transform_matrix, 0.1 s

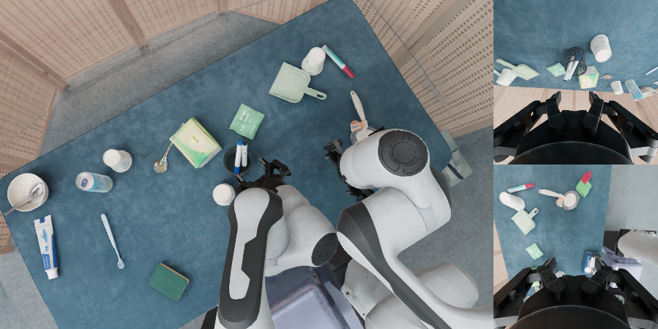R 336 -249 323, 1 0 -100, -100 -5 -1, 85. L 444 -72 243, 64 11 -76, -16 99 1, 60. Camera 368 -15 1141, 11 -6 -99, -46 -89 0
right matrix: 0.053 -0.999 0.009 0.336 -0.999 -0.053 -0.001 -0.249 0.002 -0.009 -1.000 0.323; gripper: 0.085
left matrix: -0.747 -0.164 0.644 0.444 -0.120 0.987 0.111 -0.072 -0.654 0.006 -0.757 0.243; gripper: 0.060

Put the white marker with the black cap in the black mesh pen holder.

right matrix: 0.053 -0.999 0.009 0.335 -0.999 -0.053 -0.001 -0.249 0.002 -0.009 -1.000 0.323
left matrix: -0.748 -0.163 0.644 0.445 -0.122 0.987 0.108 -0.074 -0.653 0.002 -0.758 0.243
